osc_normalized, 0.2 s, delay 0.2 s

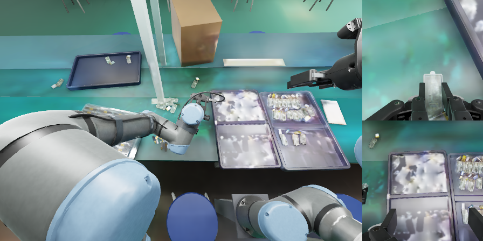R 369 -362 418, 46 0 -89, -1 -100 -1, 88. L 467 -81 62, 47 -15 -87, -30 -95 1, 23. Camera 77 -2 766, 45 1 -89, 0 -100 -1

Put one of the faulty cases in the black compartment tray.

[0.000, 0.000, 0.000, 0.000, 0.000, 0.000, -1.00, 0.002, 0.000, -0.080, 0.000, 0.000, 0.000, 1.00]
